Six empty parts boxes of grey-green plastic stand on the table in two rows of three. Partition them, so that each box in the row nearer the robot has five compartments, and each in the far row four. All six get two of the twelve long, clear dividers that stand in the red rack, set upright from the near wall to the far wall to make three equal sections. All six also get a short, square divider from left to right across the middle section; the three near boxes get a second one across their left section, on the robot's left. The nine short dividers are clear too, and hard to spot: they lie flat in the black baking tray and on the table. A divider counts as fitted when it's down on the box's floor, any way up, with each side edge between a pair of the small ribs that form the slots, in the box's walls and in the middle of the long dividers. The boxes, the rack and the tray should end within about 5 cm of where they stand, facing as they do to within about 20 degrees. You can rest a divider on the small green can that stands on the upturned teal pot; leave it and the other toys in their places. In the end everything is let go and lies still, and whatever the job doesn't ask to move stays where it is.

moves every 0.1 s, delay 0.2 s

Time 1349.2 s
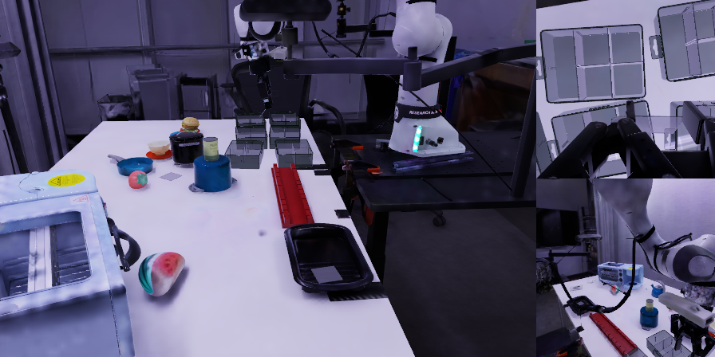C522 R500593644527596498491500400049e570460605

R518521596500489470490
R516520591502489473490
R516519587503490476490
R514517579503491480490
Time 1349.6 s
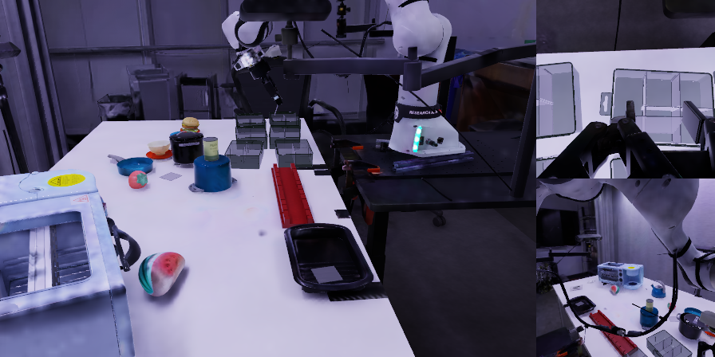C522 R510596670554584500502499400049e558473616

R513516572503493483490
R509518561503494486490
R507521553503495488490
R503526537503497491490
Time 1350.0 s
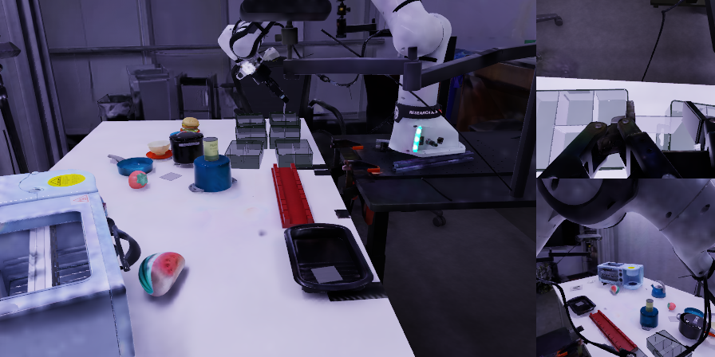C522 R517598690569572506510498401049e551486624

R500529526503498494490
R498524518503499496490
R498517514503499497490
R499510513503499497490
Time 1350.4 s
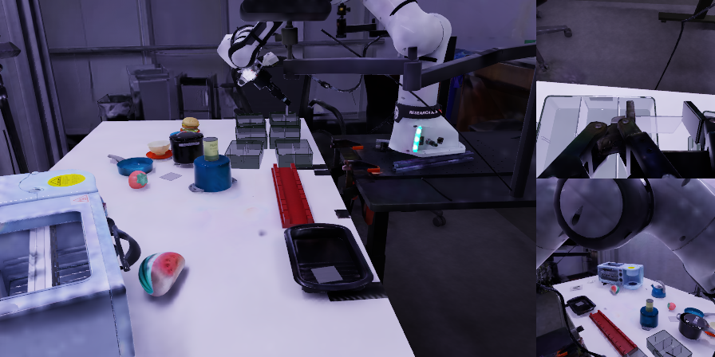C522 R519603697573568508513498401049e548495627

R499507513503499497490
R500506513503499497490
R501508513503499497490
R501509511
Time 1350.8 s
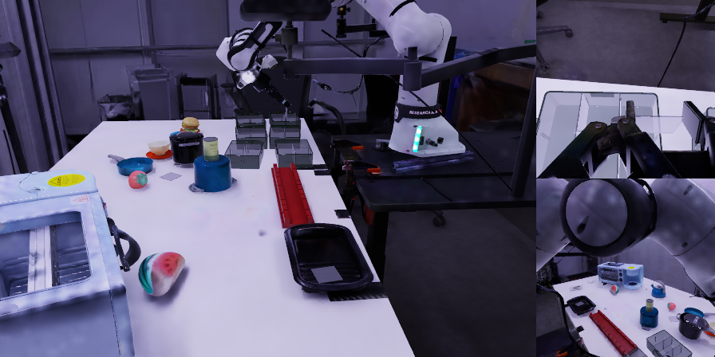C522 R518604698574567509513498401049e547498627

R500507507
R499504504
hold
R499498500
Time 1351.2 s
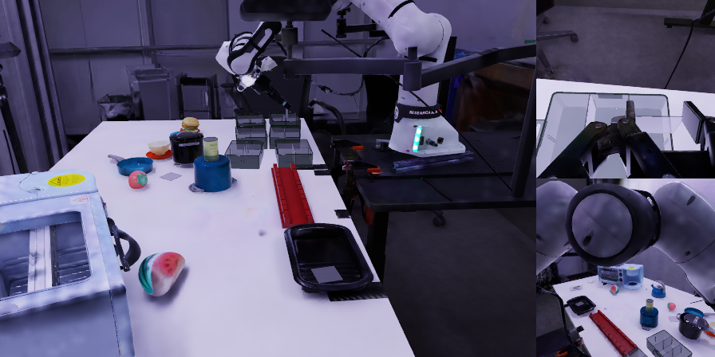C522 R519607701575565511514500401049e546501628

R500497499
R501498498
R501499498
R501499498
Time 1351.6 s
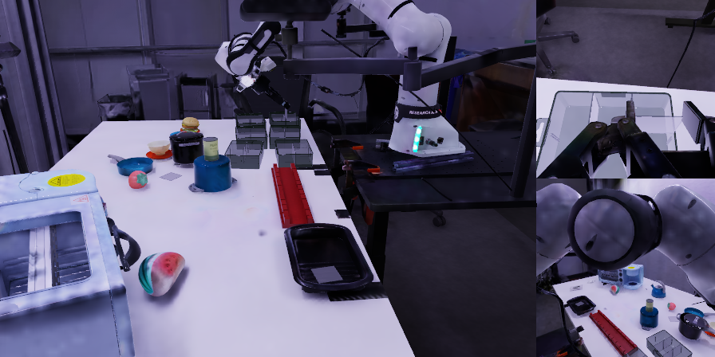C522 R518607701575565511514500401049e546502628

R502499498
R502499498
R501499498
R502499498
R502499498
R502499498
R501499498
R501499498
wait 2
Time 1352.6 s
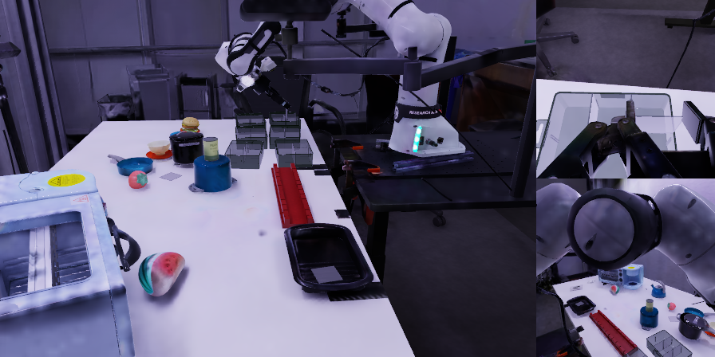C522 R518607701575565511514500401049e546502628

hold
hold
R499502500
R499502500
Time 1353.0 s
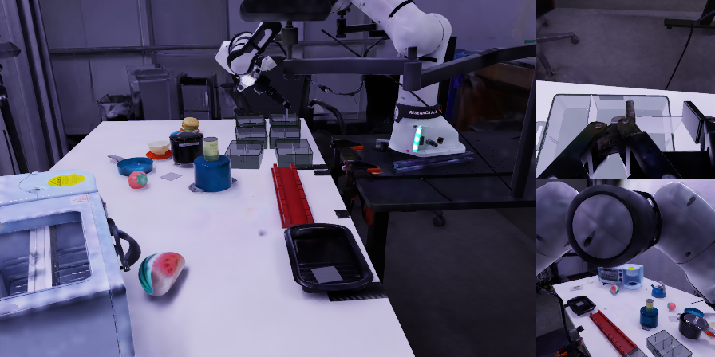C522 R519606701576565511514500401049e546501628

R499502501
R499501501
R499501501
R498500501499500501490
R497500501
R497500501
R498500501
R498500501
R498500501
R498500501
R498500501
R498500501
R498500501
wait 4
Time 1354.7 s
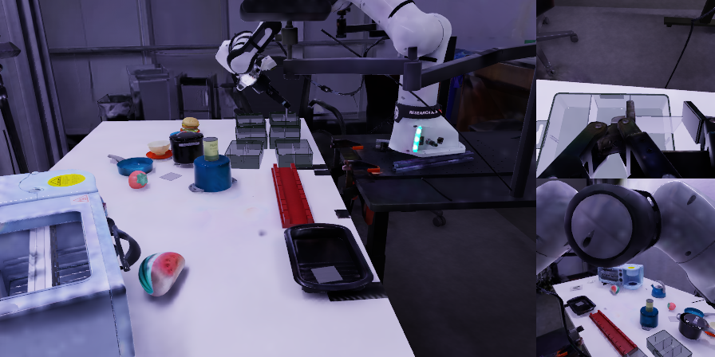C522 R518606701575565510514500401049e546501628

hold
hold
hold
R500504500
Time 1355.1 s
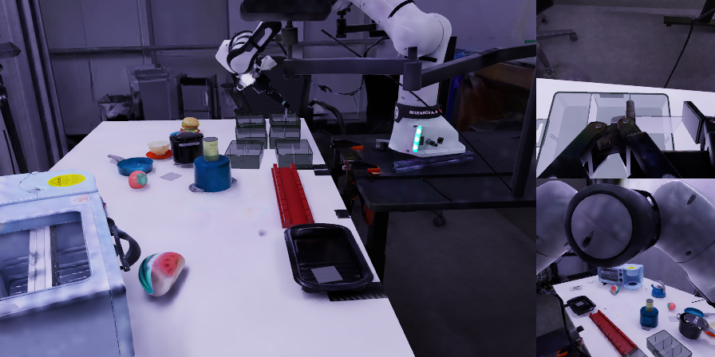C522 R518606701575566510514499401049e546501629

R500507500
R500508501
R500508501
R499507501
R499506502
R500506503
R500505503
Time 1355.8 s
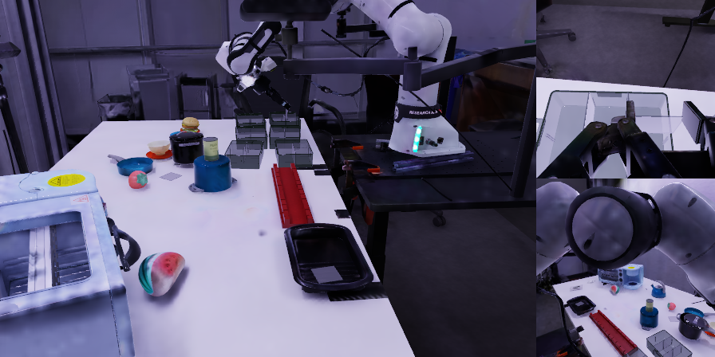C522 R518607700575565510514499401049e546501629

R500505503
R499504502
R499503502
R499502502
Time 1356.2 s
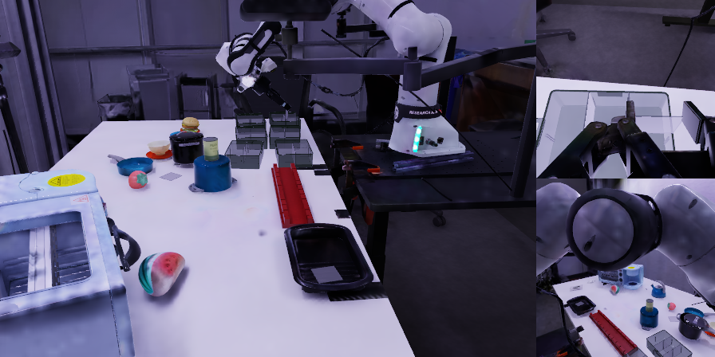C522 R519608701575566509514499401049e546502629

R499502502
R499502501
R500502501
hold
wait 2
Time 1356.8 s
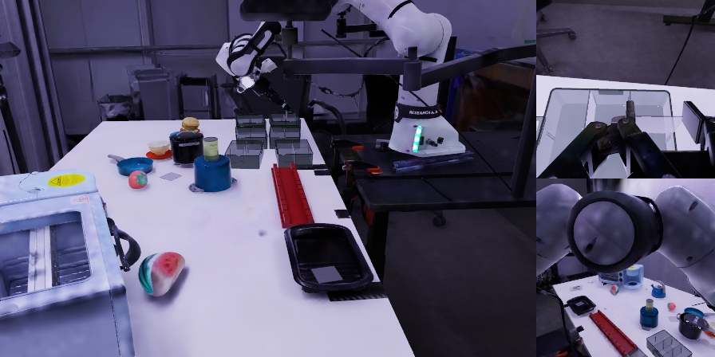C522 R518609701575566510514499401049e546502629

hold
R499501501
R498503501
R498504501
R499505501
R499505500
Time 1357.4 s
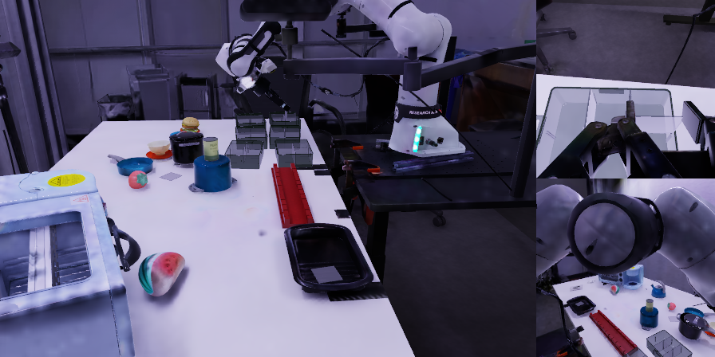C522 R518609701575566510514499401049e546503629

R500505500
R499506500
R499508500
R499507500501500501490
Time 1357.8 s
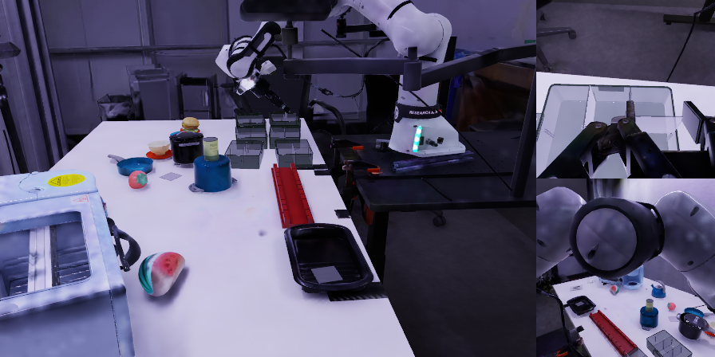C522 R518611701575566510514499401049e545504629

R500508500
R501508499
R501506499
R502507499
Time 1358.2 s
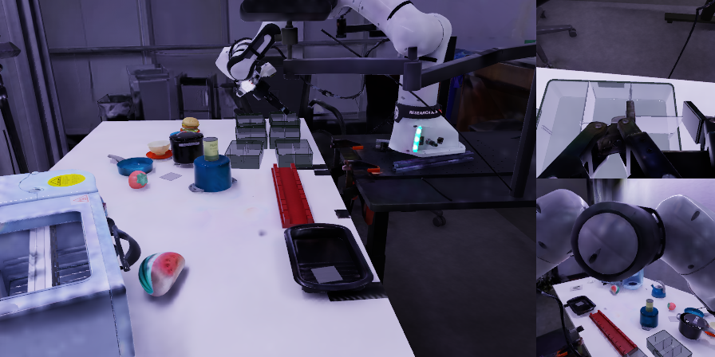C522 R518613701574566510515499401049e545505630

R502508499
R502506499
R502507499
R502508499501501499490
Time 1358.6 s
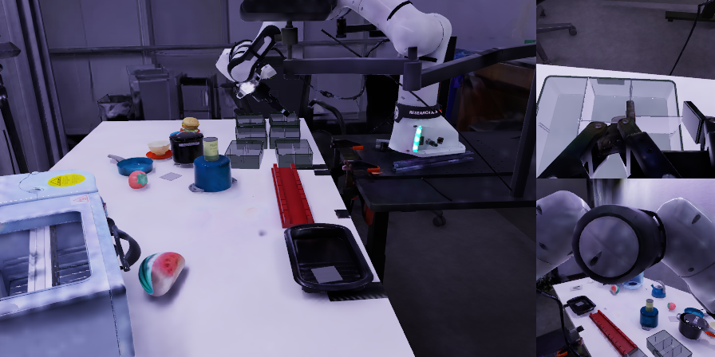C522 R518615701574566510515499401049e545506630

R502506499
R502504499
R501502499
hold
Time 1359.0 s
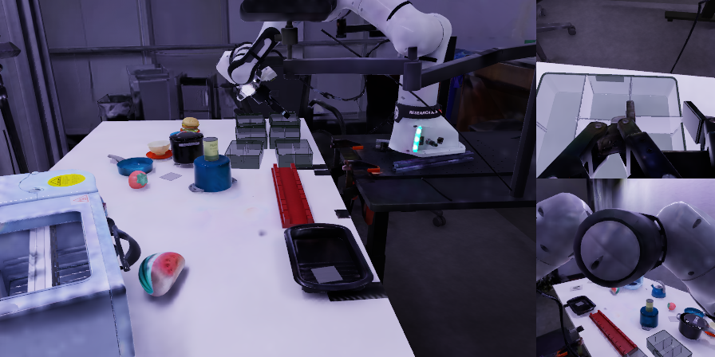C522 R518617701574566510515498401049e545507630

hold
hold
R501499500502501499514
R501499500501501499513
R501499500501501499513
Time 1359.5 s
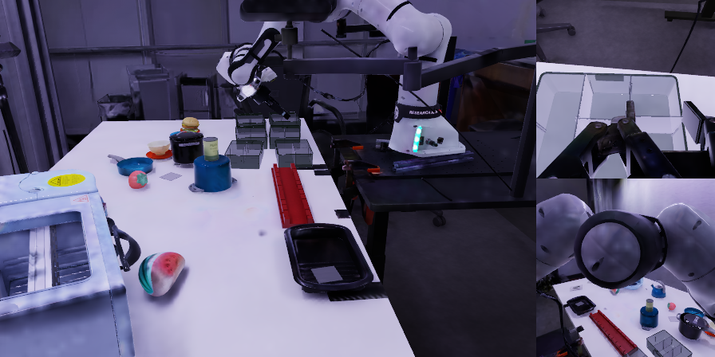C522 R518617701574566510514499401049e545508630

R501499500500500499506
hold
hold
hold
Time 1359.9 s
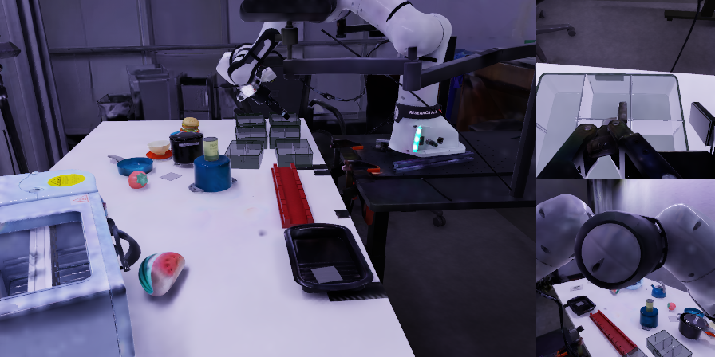C522 R518617701574566510513500401062e545508630

hold
hold
hold
hold
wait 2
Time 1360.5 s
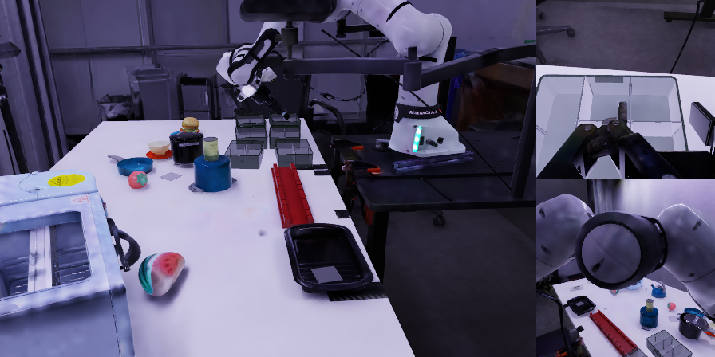C522 R518617701575565510513500401062e545508630

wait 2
R500493500
R500486500
R500481494
R501477487500500501500
R502480468500499503500
R505485451499499504500
R507490430499500506500
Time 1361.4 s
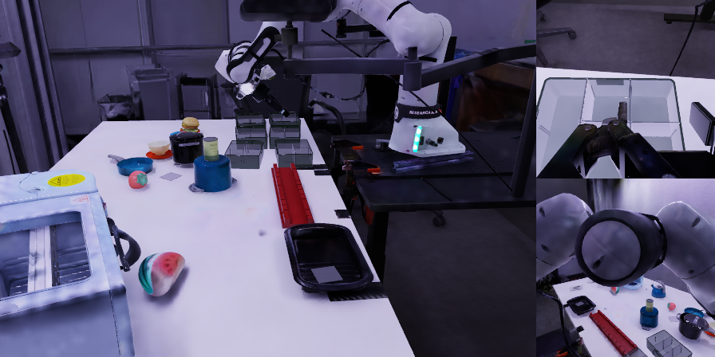C522 R517614700575565510513500401062e545506629

R508494416499500507500
R511494405499501509500
R513493398499501510500
R515492394499501512500
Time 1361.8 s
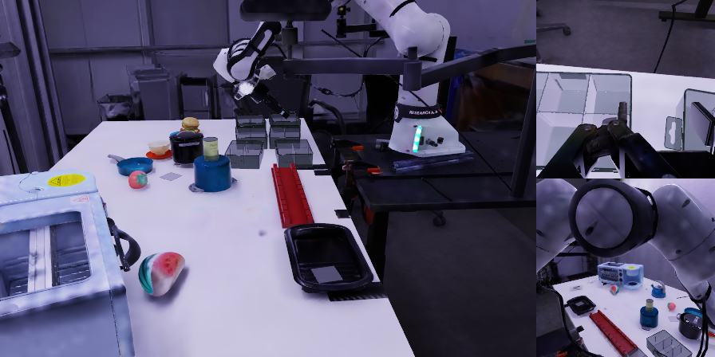C522 R516613684574567510515499401062e545496624

R517491393499500512500
R519490394500500513500
R520490395500501513500
R520490396500501513500
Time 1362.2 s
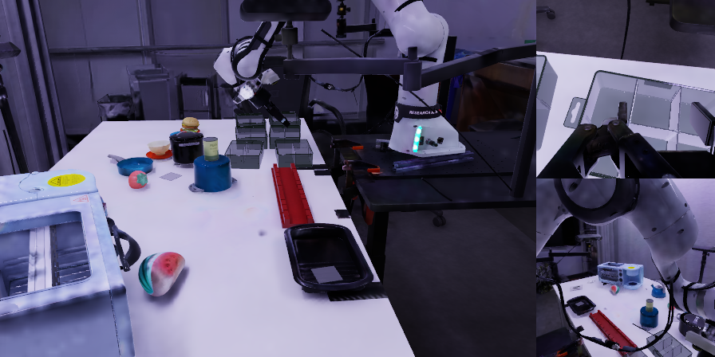C522 R516614656568573509516498401062e549482615

R519490397500501513500
R519491399500501513500
R518491400500501514500
R518492402500501514500
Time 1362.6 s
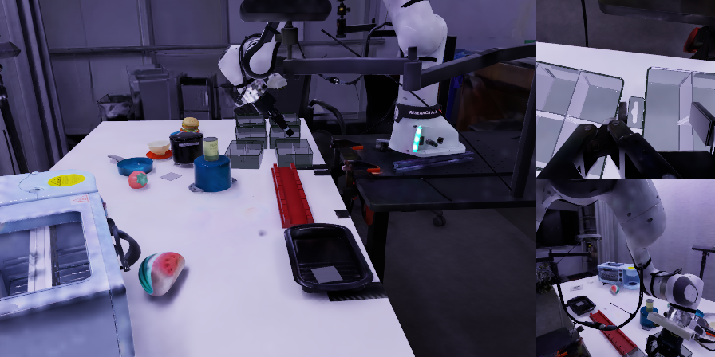C522 R517614626561579509516498401062e554471605

R518492404500501514500
R518492405500501514500
R518493407500501514500
R518494408500501514500
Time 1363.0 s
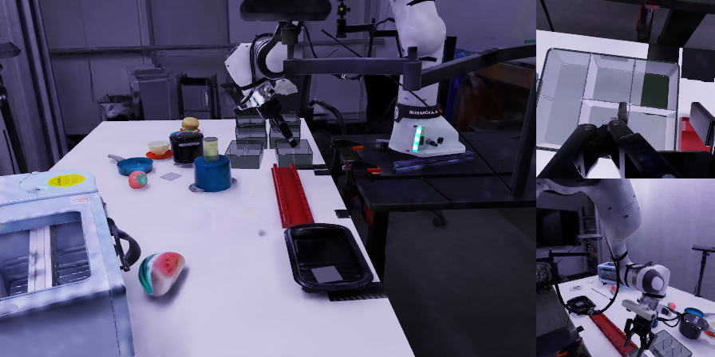C522 R518614596551585507517498402062e558464596

R517494410500501514500
R516495411500501514500e522484463
R515495412500501514500e519487464
R515496412500502513500
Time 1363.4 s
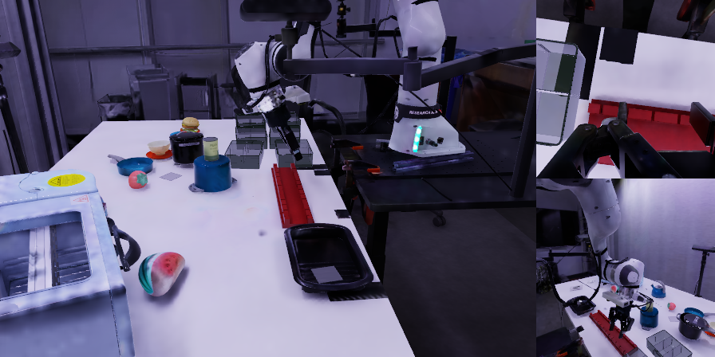C522 R520614566541591506519498402062e561461586

R514496412500502513500
R513498413499502513500
R512500413499502513500
R511502412498502512500
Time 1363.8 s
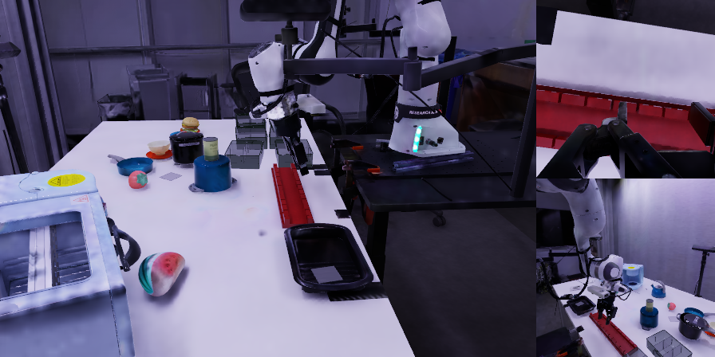C522 R521614537530595505520499402062e562460576

R508505410498501511500
R506507409498501511500
R505508408498501510500
R504509408498501510500
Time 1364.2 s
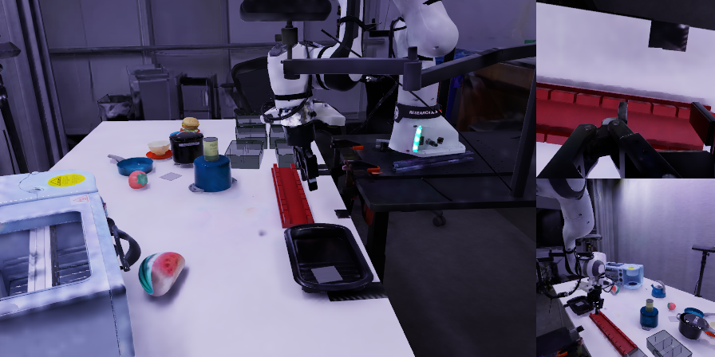C522 R524614510519598504520500402062e562462566

R502510408498501510500
R501510408498501509500
R501510408498501509500
R501510413499501508500
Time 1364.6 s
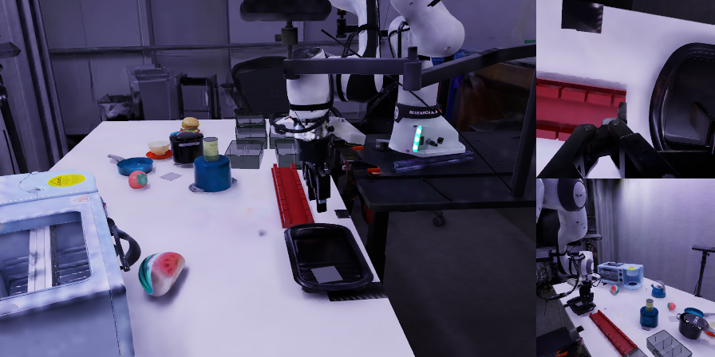C522 R526615482509600502521500402062e559468553

R500509419500501507500
R499509428500501506500
R498509434500501506500
R497519456500501504500e503531468
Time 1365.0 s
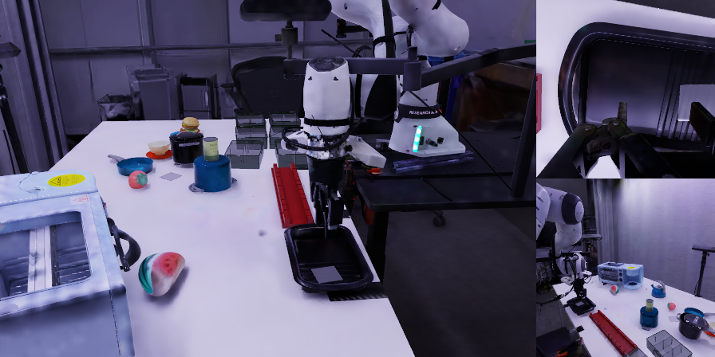C522 R527617455502600500521499402062e559477540

R497530475501501503500
R498533490
R499531496
R500519496
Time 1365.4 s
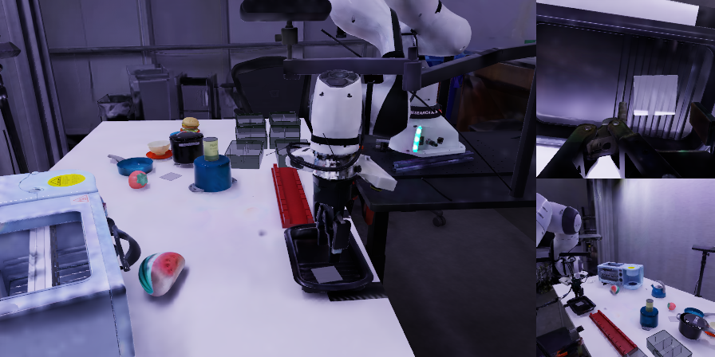C522 R526622443499600500521501402062e559486531

R500508494
R500500494498501502500
R501496494497501502500
R502496495498501502500
